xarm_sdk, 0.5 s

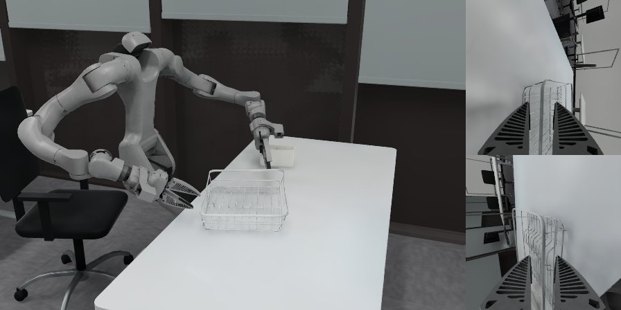R 352 -295 97, 75 47 -47, -46 -13 -88, 46. L 509 114 104, 41 -78 -47, 14 -45 88, 47. Camera 995 -1671 813, -32 88 -34, 94 34 0
right.set_servo_cartesian([351.8, -295.1, 97.0, -118.1, 6.9, -61.3])
right.set_gripper_position(328)
left.set_servo_cartesian([508.6, 114.1, 103.8, 117.9, -4.6, 25.5])
left.set_gripper_position(331)

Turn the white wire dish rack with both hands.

right.set_servo_cartesian([381.7, -275.6, 76.7, -118.5, 6.6, -61.3])
right.set_gripper_position(237)
left.set_servo_cartesian([522.2, 87.3, 88.5, 118.3, -4.6, 25.1])
left.set_gripper_position(238)
